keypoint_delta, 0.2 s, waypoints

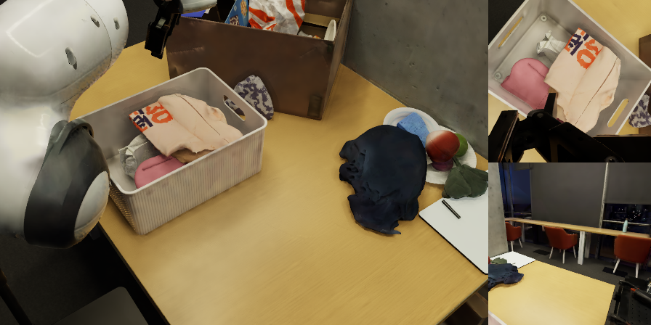R -154 548 857, -25 92 30, 28 -22 93, 89. Camera 959, 0 72 69, 100 0 0

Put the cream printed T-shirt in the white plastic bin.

done
